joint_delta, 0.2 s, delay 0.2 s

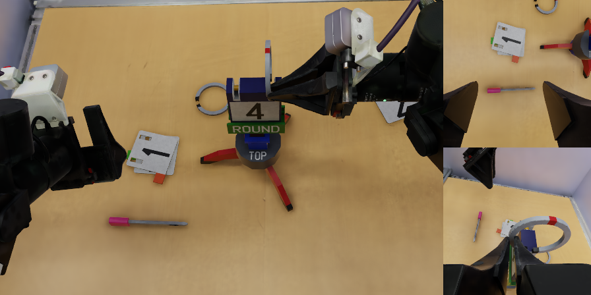R joints 22 95 72 22 -68 -13, 345 3 301, -1 100 -2, 98 1 21, 8. L joints -3 60 59 -40 5 -12, 297 268 211, 74 -13 -66, 2 -98 22, 83. Camera 2 -2 854, 43 12 -90, 6 -99 -10

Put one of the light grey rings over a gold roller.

R497500492540496505492 L500500500500500500501
